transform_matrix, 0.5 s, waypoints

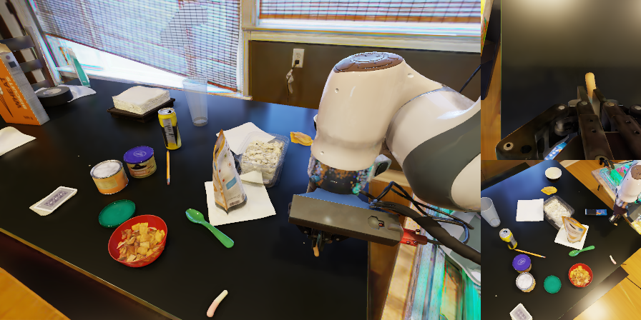R 265 186 61, 0 2 -100, 95 32 1, 9. Camera 213 501 479, 48 -65 -59, -82 -58 -3
matrix: -0.318 0.948 0.003 0.265 0.948 0.318 0.020 0.186 0.018 0.010 -1.000 0.061; gripper: 0.009

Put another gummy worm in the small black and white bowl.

matrix: -0.324 0.946 -0.002 0.262 0.946 0.324 0.008 0.177 0.008 0.001 -1.000 0.063; gripper: 0.000
